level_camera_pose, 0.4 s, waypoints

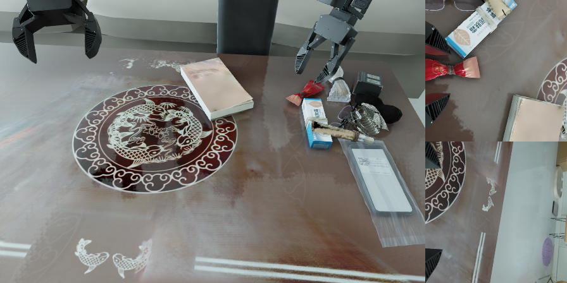R -277 302 453, 15 58 -80, -98 0 -18, 94. L 248 432 610, -38 88 -30, -62 0 78, 52. Camera 493, 0 75 66, 100 -1 0
R431576363515558420402500482094 L562608402462588470438500578052

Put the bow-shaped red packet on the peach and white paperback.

L567610405466588468431500572052
